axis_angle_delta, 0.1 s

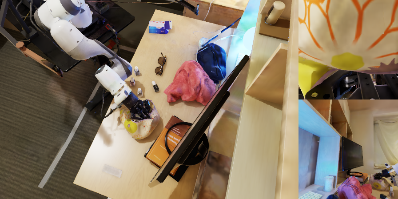R 780 -219 72, 86 5 -51, -12 99 -11, 15. Camera 1074 -530 1138, -31 33 -89, 74 67 -1

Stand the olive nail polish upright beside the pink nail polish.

position: 0.0 0.2 0.5; rotation: -0.08 -0.97 0.25 0.3; gripper: 0.0
